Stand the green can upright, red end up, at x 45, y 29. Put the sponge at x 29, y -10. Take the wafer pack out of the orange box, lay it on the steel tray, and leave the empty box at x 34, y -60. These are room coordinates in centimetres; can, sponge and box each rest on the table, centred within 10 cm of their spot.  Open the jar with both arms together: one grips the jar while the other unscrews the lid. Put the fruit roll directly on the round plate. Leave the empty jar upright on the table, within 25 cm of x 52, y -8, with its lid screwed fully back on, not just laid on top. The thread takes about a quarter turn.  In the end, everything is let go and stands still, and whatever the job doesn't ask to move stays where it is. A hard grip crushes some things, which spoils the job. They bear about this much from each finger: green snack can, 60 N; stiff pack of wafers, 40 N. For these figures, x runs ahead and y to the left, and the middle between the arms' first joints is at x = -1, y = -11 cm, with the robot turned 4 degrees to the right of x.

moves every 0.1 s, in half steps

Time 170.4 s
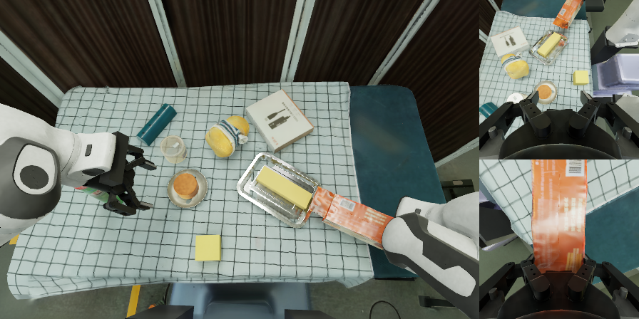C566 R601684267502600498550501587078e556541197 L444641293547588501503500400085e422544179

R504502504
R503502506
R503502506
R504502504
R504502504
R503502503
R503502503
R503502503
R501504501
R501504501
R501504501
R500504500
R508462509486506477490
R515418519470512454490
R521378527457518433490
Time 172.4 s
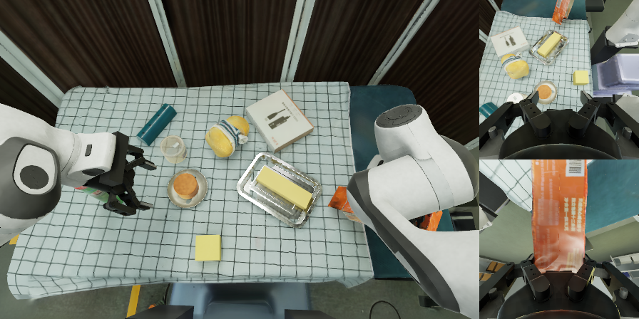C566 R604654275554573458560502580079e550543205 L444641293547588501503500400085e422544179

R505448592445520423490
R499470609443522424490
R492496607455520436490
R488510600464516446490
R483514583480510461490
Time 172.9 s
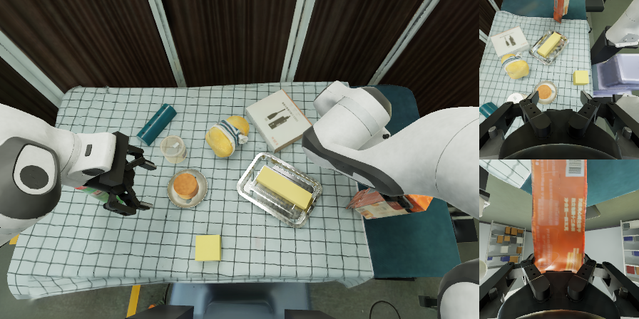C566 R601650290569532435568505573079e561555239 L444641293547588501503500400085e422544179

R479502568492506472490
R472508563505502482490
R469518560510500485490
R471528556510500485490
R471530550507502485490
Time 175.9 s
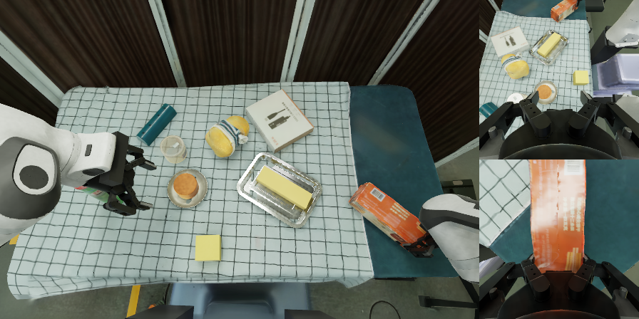C566 R624704272488599511571501571077e583551218 L444640293547588501503500400085e422544179

R500520511
R500510511e520508498
R498510510e517508497
R498510510
R498510507
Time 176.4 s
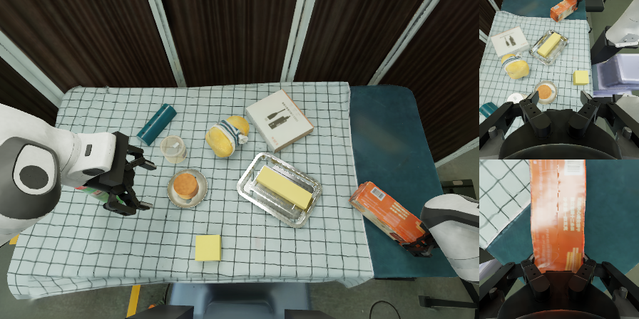C566 R624705272487598513571500570078e585551217 L444640293547588501503500400085e422544179

R500510506
R500510506
R500510506
R499510504
R499510504
R499510504
R499510504
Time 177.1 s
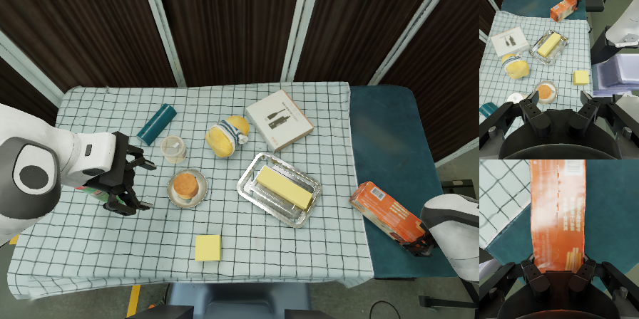C566 R624705273487598513571500571078e585552217 L444640293547588501503500400085e422544179

R499510504500498500514
R499510504500498500507
R499510504500498500507
R497508503499498501505
R500504500
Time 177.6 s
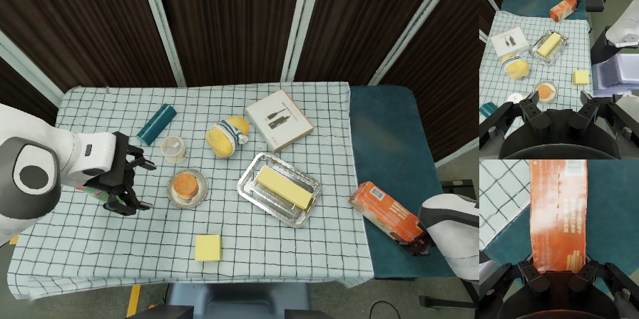C566 R623706273487598513570500571085e586552218 L444640293547588501503500400085e422544179

R504498499
R504494496
R503492497
R500492497
R499494496
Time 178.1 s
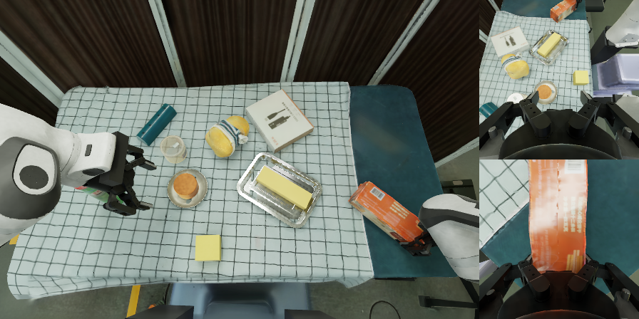C566 R624707274487598512570500572085e587553218 L444640293547588501503500400085e422544179

R497494497
R499480496
R499464496
R497450497
R496440496
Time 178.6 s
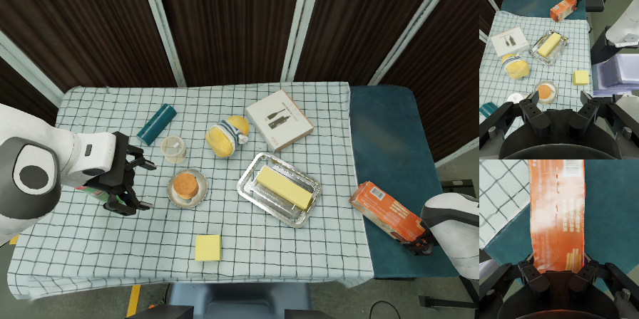C566 R624704274487598512570501571085e585552217 L444640293547588501503500400085e422544179

R496428496
R493422496
R490398493
R489376494
R487358493
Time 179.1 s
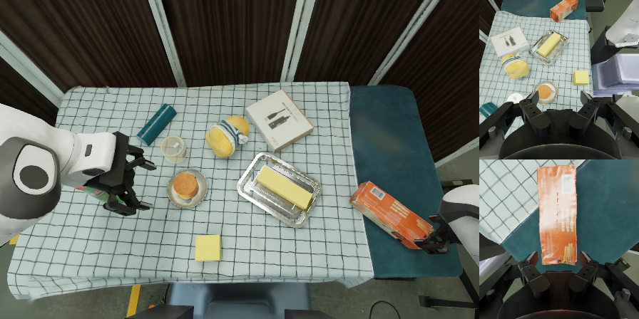C566 R625690274486598511569502572085e574546212 L444641292547588501503500400085e422544179

R487348496
R485386495
R483430497
R482472498
R482498498
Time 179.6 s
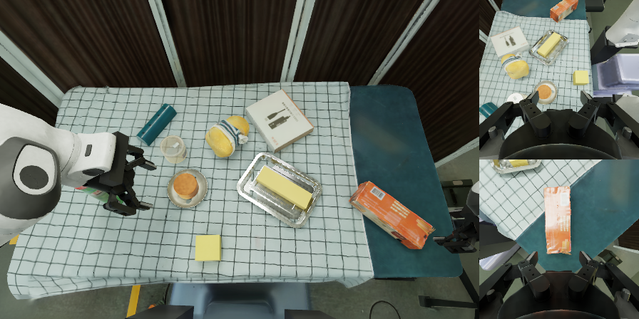C566 R626673273489599511569500572085e559542206 L444641292547588501503500400085e422544179

R480506500
R486502500
R493498501
R499496501
R501494501
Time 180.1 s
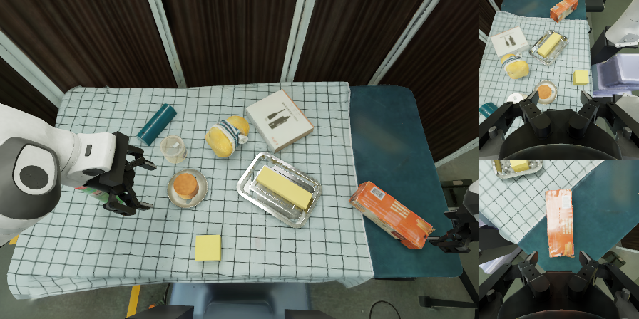C566 R623674273486598512571502571085e559542206 L444641292547588501503500400085e422544179

R503494500
R503494500
R501494499
R501496499
hold
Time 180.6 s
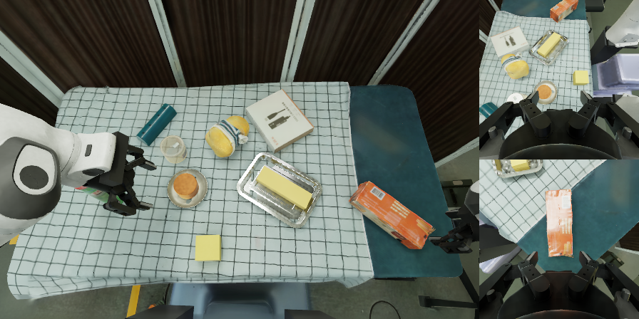C566 R624673273487598512570501571085e558542206 L444641292547588501503500400085e422544179

hold
hold
hold
hold
hold
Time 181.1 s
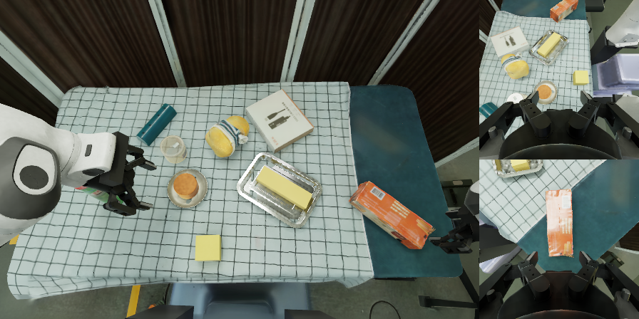C566 R624673273487598512570501571085e558542206 L444641292547588501503500400085e422544179

hold
hold
hold
hold
hold
